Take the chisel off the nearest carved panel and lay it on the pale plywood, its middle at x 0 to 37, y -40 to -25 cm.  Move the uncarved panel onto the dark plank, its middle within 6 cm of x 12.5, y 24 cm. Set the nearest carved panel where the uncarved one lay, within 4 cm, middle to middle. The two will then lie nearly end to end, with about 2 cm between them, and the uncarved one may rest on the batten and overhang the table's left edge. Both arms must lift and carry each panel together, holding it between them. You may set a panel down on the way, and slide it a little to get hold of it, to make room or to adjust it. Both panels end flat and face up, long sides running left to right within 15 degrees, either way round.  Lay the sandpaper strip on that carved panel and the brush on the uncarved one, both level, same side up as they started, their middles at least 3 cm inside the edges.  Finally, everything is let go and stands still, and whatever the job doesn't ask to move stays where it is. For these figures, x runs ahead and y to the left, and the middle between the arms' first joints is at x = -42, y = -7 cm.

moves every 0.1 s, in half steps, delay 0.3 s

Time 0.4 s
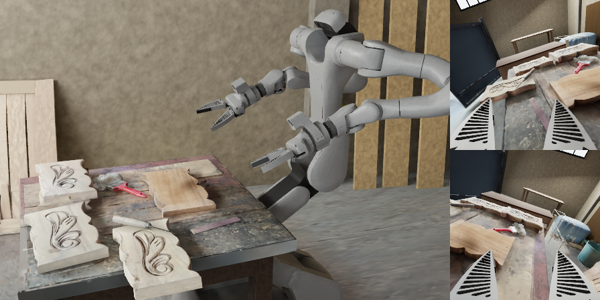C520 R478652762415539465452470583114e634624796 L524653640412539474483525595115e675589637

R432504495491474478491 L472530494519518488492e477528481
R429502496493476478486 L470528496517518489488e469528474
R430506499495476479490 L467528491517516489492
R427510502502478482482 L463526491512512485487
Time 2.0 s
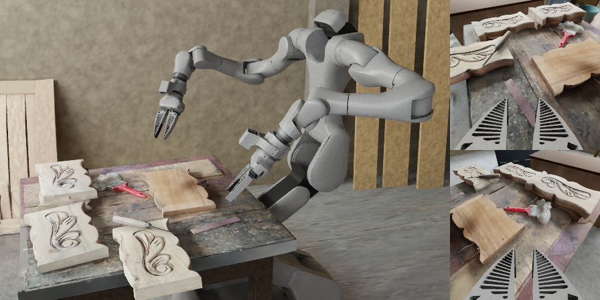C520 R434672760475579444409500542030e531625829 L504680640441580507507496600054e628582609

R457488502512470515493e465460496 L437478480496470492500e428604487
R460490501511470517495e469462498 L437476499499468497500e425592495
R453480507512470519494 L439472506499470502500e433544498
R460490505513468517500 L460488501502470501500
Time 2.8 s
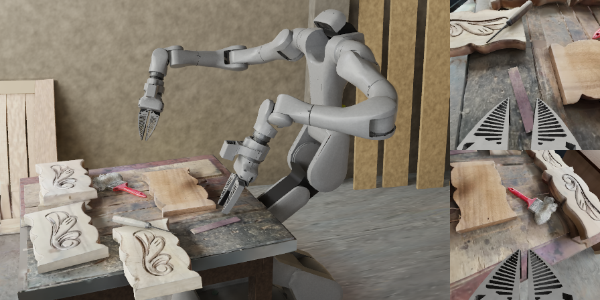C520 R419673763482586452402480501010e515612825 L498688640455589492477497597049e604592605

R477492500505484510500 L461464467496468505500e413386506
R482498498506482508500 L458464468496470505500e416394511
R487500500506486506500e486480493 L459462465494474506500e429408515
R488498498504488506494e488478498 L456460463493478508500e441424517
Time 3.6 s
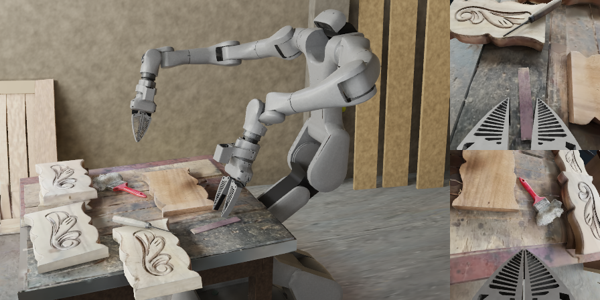C520 R412673763484588456408470475000e508606819 L492688636460589479452499588049e581567606

Re495484502 L492498497e480480510
Re498484506 L497500497e484482509
R491488501 L486488497
R496492499 L492492497
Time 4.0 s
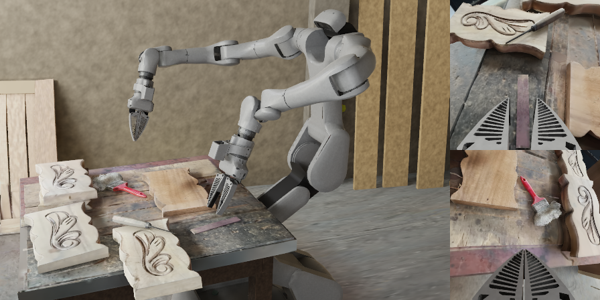C520 R411674762484589457410469469000e507606818 L492688636462590478448499586049e577564608

L496498499
hold
hold
hold
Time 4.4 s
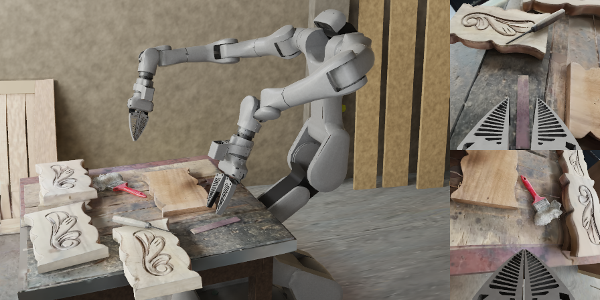C520 R410673763483589458410468469000e507604819 L491687636461589478448499586049e575562609

hold
hold
hold
hold
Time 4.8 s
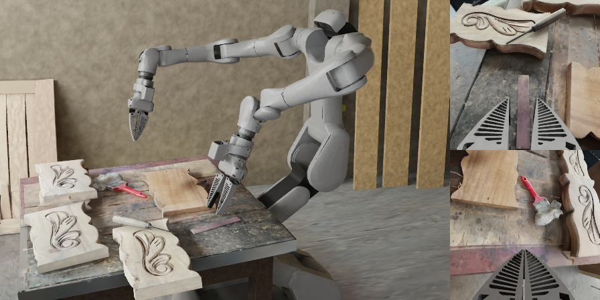C520 R411674763484589458410469469000e507604819 L491687636461590478448499585049e575562609

L500506500
L501514498
L503530499
L504538499e468498514
L506538502e464492517
L487510500
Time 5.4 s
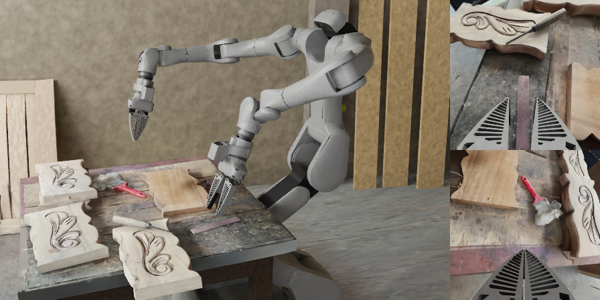C520 R411673763483589458410468469000e507604819 L490690635461589478448499585049e573562609

L492510499
L498516499498498499500
L502518501e473492516
L503516503e473484518
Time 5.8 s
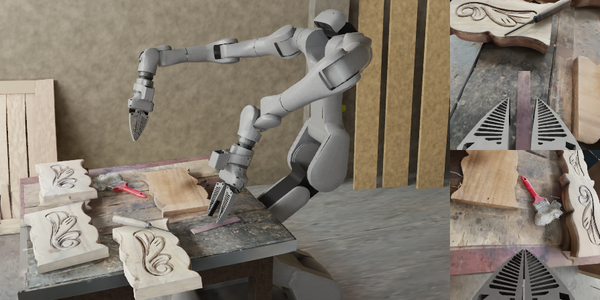C520 R411673763483589458410468469000e507604819 L491695635461590478448499585049e569562611

L491500501
L494502500
L500508500
L502508501e479484516
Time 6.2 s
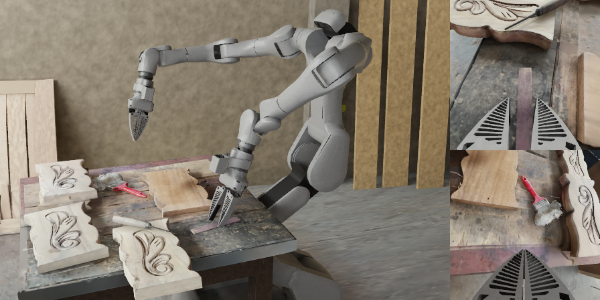C520 R411673763483589458410468469000e507604819 L491698635462590477447500585049e565561614

L502508501e476478519
L500500500500500500500
hold
L498488495
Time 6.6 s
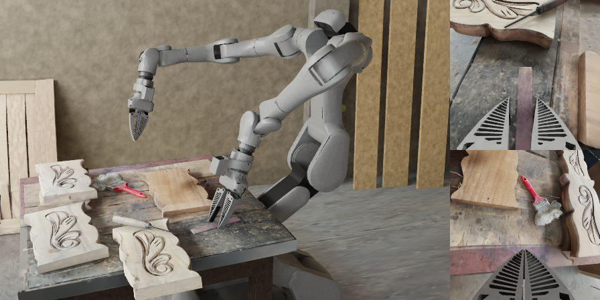C520 R411673763483589458410468469000e507604819 L492700635462590477447499585048e563560615

L498488495
L500494500
L505500504
L505500504
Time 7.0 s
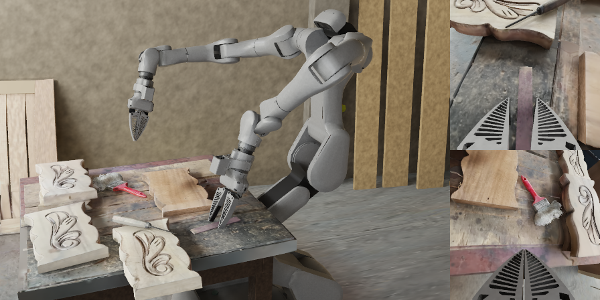C520 R411673763483589458410468469000e507604819 L492698635462590477446499584048e564559615

L505500504
L505502504
L503502503
hold
hold
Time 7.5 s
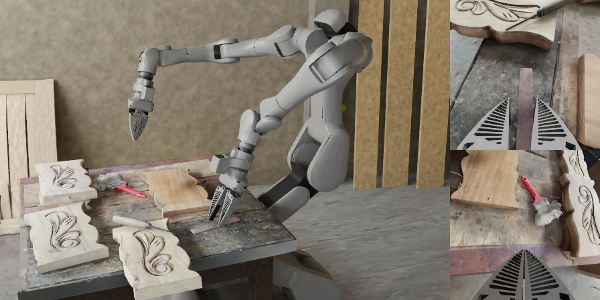C520 R411673763483589458410468469000e507604819 L492698635462590477446499584048e563559615

L499504502
L497506503e479484518
L495506502500502500500e473480522
L500500500500500500500
L500500500
L510500497
L504494495
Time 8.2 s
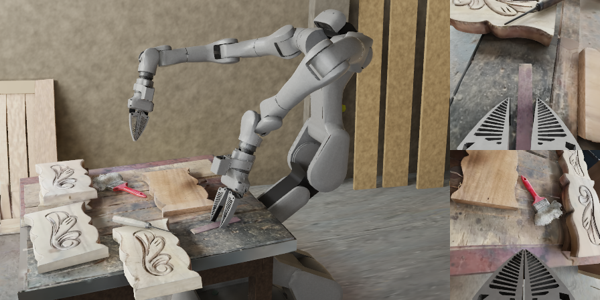C520 R411673763483589458410468469000e507604819 L493699636463590478447499585048e562558616

L499494496
L497496497
L498498499
hold
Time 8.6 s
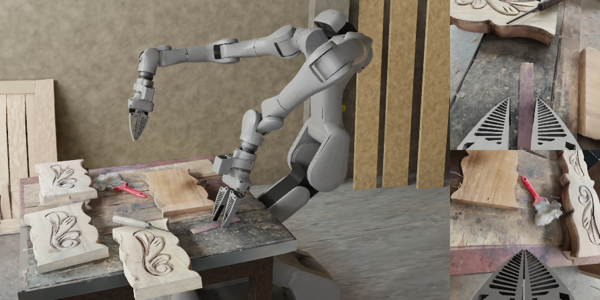C520 R411673763483589458410468469000e507604819 L495699636464590478446500584048e564558615

hold
L496500499
hold
L494500498
L492500497e481480517
L492500499e477476522
L484492497499502504500
L486496497
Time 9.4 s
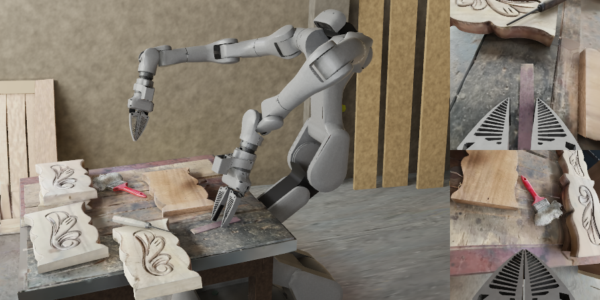C520 R411673763483589458410468469000e507604819 L495700636464591478447500584048e563558615

L490498499
L490500499e481486517
L492500499e480486521
L484494497497500503500
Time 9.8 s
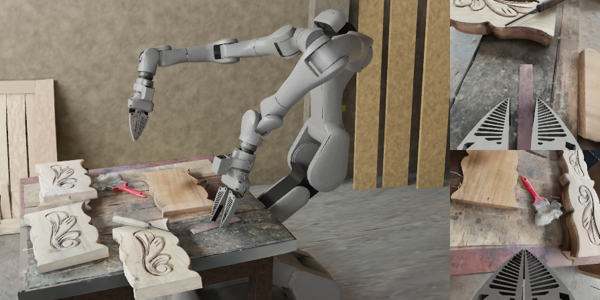C520 R411673763483589458410468469000e507604819 L494699636463590478447499585048e561555618

L487498495
L493502495
L493502495
L494502498
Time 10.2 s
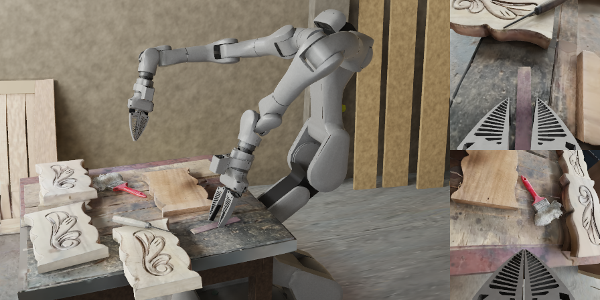C520 R411673763483589458410468469000e507604819 L492699636462590477447500585048e558554620

Le490492511
L501504503e490492509
L494496498
L496498499
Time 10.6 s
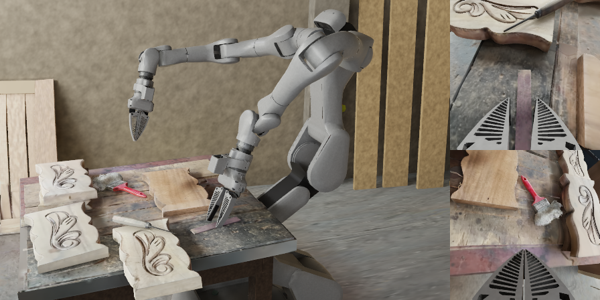C520 R411673763483589458410468469000e507604819 L492700636463590477447500585048e558553621

hold
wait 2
L498500499499500502471
L498500499499502502471
L501502503500502500489
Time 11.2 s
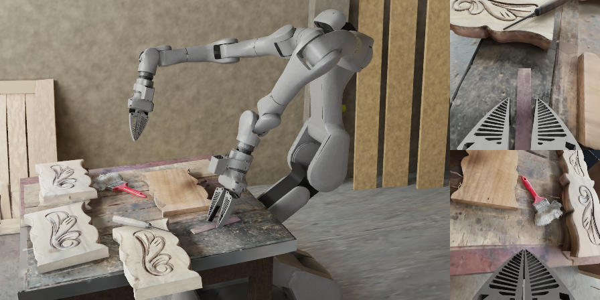C520 R411673763483589458410468469000e507604819 L491699635462590477447500585048e557553622

L505502504501500498493
L504502501501500498493
L504502501500502500493
hold
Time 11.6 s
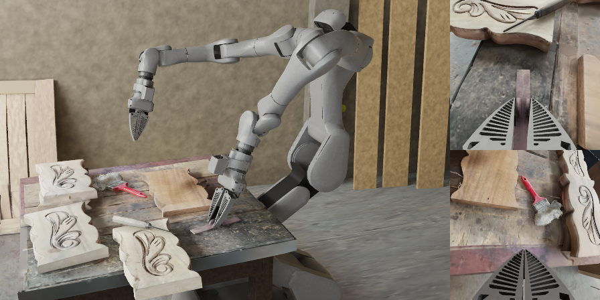C520 R411673763483589458410468469000e507604819 L490699635462589477447499585027e557553622

hold
hold
hold
L498490499
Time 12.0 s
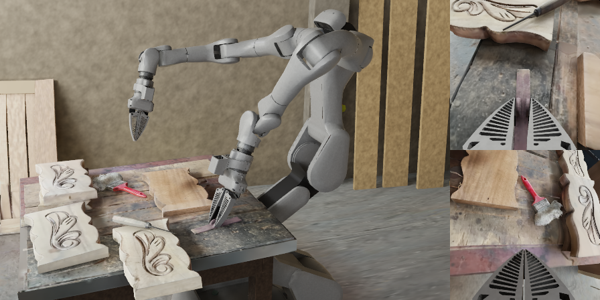C520 R411673763483589458410468469000e507604819 L491699635462589477448500585027e557553622

L498482499
L500460500
L501440498500498500504
L497428497
L495426496
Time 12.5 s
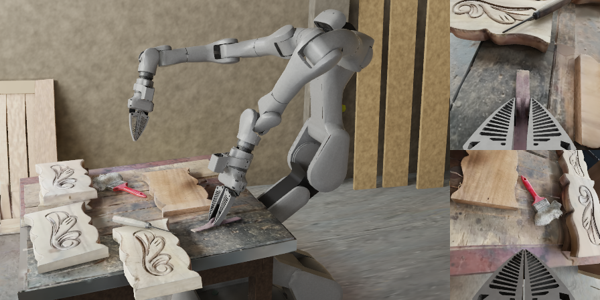C520 R411673763483589458410468469000e507604819 L491697636461589477448499585021e558551621

L496446499
L497466497
L499486497
L501496498e497488508
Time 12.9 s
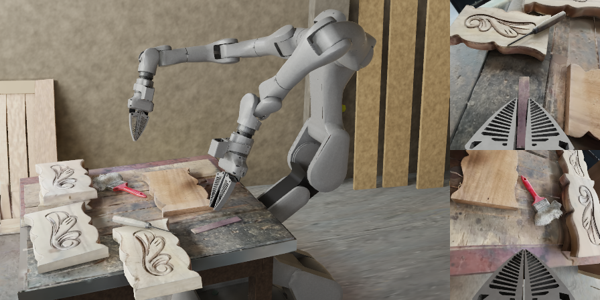C520 R411673763483589458410468469000e507604819 L491683636461589477447499585018e564542620

Le495490509
L496496501
L498498499
hold
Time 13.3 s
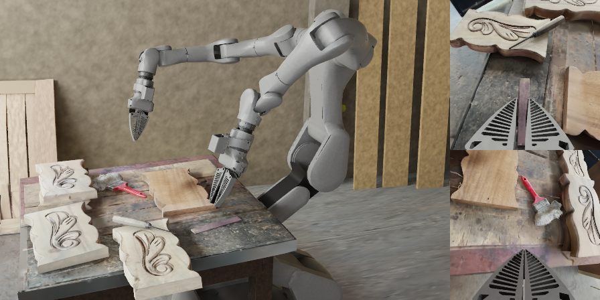C520 R411673763483589458410468469000e507604819 L491682635462590477447499585018e566540621

hold
L498506499500500500505
L500514500500500500505
L501536498500500500516
L501550498500500500514
L504544499499500497508
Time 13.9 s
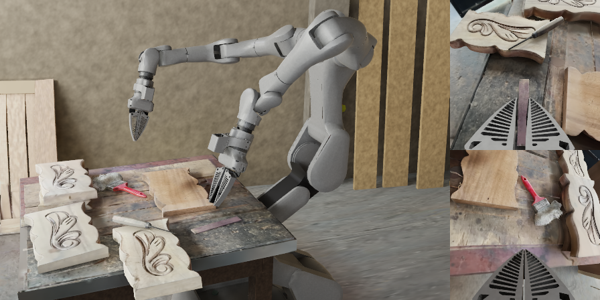C520 R411673763483589458410468469000e507604819 L491682636461589477447499585021e565540621

L503536499499500497513
L499532497500500500512
L501530498500500500507
L503526499
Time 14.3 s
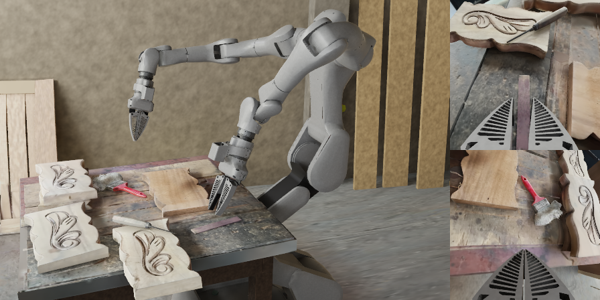C520 R411673763483589458410468469000e507604819 L491690636462590477447500585041e561545622

L500520500
L498516499
L498514499
L498514499
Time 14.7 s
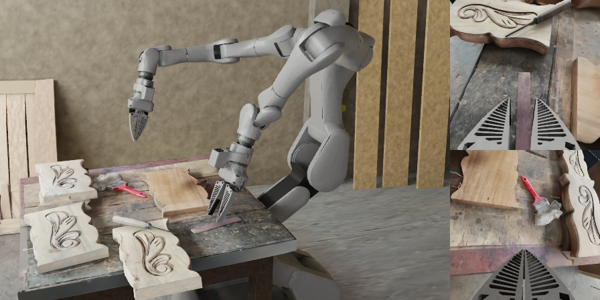C520 R411673763483589458410468469000e507604819 L491694636462590477447500585047e558548622

L498514499
L498510499
L498508499
L496508499
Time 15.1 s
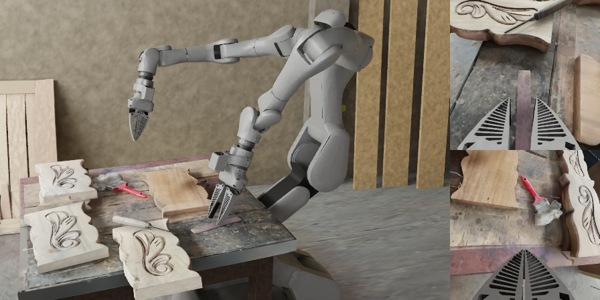C520 R411673763483589458410468469000e507604819 L491697636462590477447500585047e557550622

L496506499
L496502499
hold
hold
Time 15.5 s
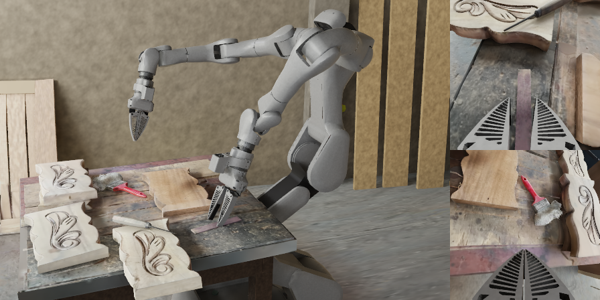C520 R411673763483589458410468469000e507604819 L491698636462590477447500585047e557551623

hold
hold
hold
L500504500
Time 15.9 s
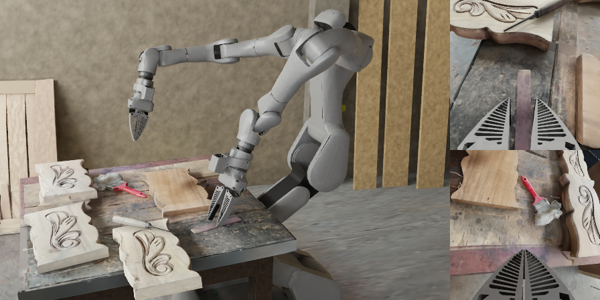C520 R411673763483589458410468469000e507604819 L491698635462590477447500585047e556551623

L500506500
L500506500
L500504500
L500504500
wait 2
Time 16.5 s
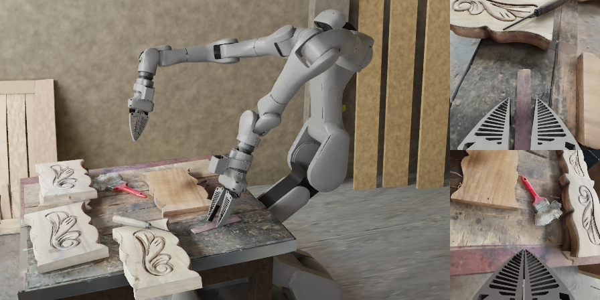C520 R411673763483589458410468469000e507604819 L491699636462590477447500585047e556552623

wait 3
L500502500
hold
L500502500500500500473
L500502500500500500473
L501502498500500500489
